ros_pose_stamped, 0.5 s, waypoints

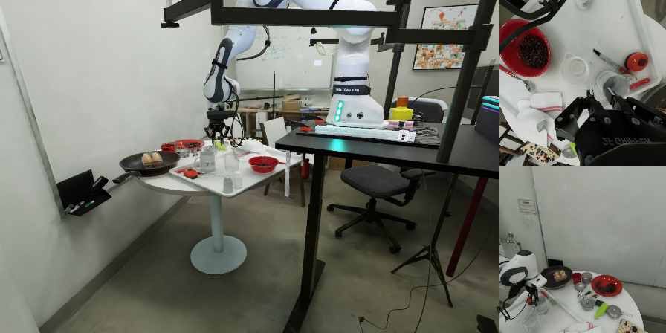R 599 54 149, -1 1 -100, 66 76 0, 31. Camera -173 1008 473, 49 -80 -35, -86 -52 -1
pose: {position: {x: 0.5994, y: 0.0540, z: 0.1493}, orientation: {x: -0.350, y: -0.937, z: -0.003, w: 0.006}}
gripper: {position: 0.0307}

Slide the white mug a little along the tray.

pose: {position: {x: 0.6147, y: 0.0623, z: 0.1390}, orientation: {x: -0.361, y: -0.932, z: 0.000, w: 0.000}}
gripper: {position: 0.0298}
